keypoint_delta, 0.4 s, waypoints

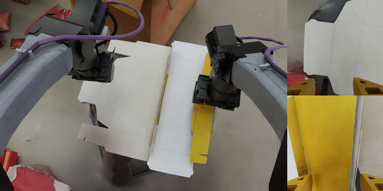R 175 663 224, 1 100 0, 98 -1 -21, 46. L -118 594 279, 3 98 22, 99 -1 -10, 35. Camera 700, 0 94 34, 100 0 0

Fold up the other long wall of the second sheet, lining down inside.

R502511498500499497492501499 L500500501505500498496500499
